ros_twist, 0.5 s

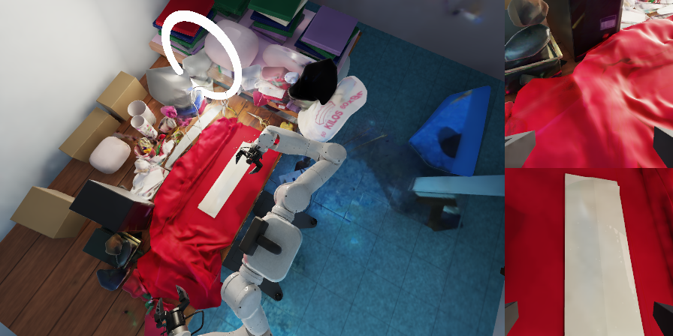R 283 -284 187, 23 61 -76, 97 -10 22, 89. L 259 411 272, 75 -30 -59, -37 -93 0, 90. Camera 88 -23 1310, 13 -24 -96, -87 -50 1

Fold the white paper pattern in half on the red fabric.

right_twist: {linear: {x: -0.002, y: 0.000, z: 0.000}, angular: {x: -0.01, y: 0.00, z: 0.01}}
right_gripper: {position: 0.089}
left_twist: {linear: {x: 0.000, y: 0.000, z: 0.000}, angular: {x: 0.00, y: 0.00, z: 0.00}}
left_gripper: {position: 0.090}
